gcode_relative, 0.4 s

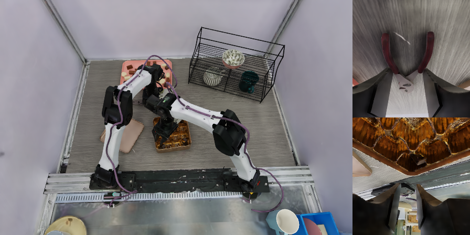R 174 90 97, -16 14 -98, -57 -82 -3, 25. L 428 178 17, -2 -1 -100, -100 0 2, 47. Camera -133 0 939, 45 2 -89, 2 -100 -1

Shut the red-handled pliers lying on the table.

T1 G91 G1 X0.0 Y0.1 Z0.9 A0.0 B0.0 C0.0 S24.8
T2 G91 G1 X-1.0 Y-1.0 Z-0.6 A0.0 B0.0 C0.0 S4.2
